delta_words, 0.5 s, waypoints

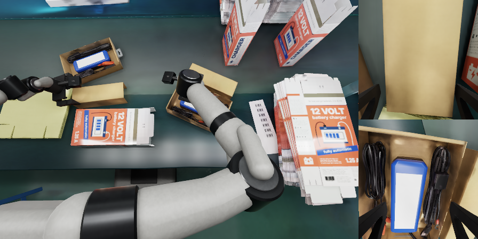R 42 660 300, 0 99 11, 30 -10 95, 73. L -470 718 318, 29 95 10, 15 6 -99, 88. Camera 788, -1 96 26, 100 1 0

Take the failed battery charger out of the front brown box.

R right 37 down 28 near 28 tipnear 5 cw 6 open 2 L left 3 up 56 away 34 tipaway 0 open 2
